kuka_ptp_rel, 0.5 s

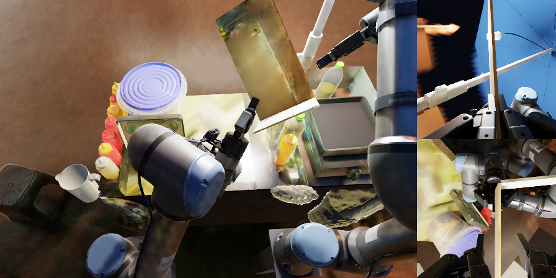R joints -101 -93 -66 -141 138 111, 391 -313 534, -19 79 -58, -61 37 70, 38. L joints -129 -126 -115 105 92 -86, 360 -149 428, 58 -43 69, -59 37 72, 5. Camera -85 -7 984, 51 0 -86, -5 -100 -2

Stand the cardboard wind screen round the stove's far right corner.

R: PTP_REL {A1 0.20, A2 0.37, A3 -0.79, A4 0.57, A5 0.54, A6 0.71}
L: PTP_REL {A1 0.00, A2 -0.19, A3 0.12, A4 0.35, A5 -0.11, A6 -0.32}
L: GRIP(0.0)
